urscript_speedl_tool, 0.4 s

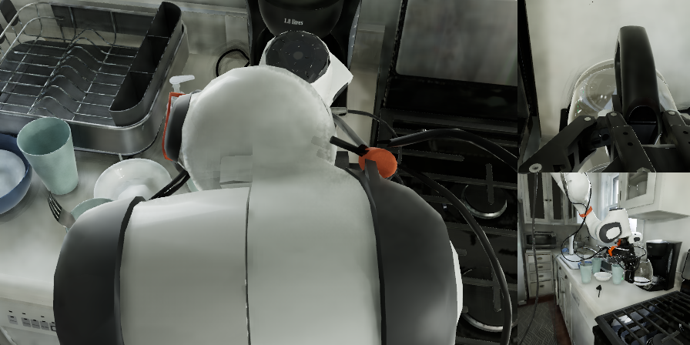R 32 755 686, 0 89 46, -100 0 1, 29. Camera 906, -1 77 64, 100 2 0

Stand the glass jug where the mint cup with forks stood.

speedl(in_tool([0.107, -0.015, -0.058, -0.33, 0.00, -0.64]), a=5)
rq_move(255)
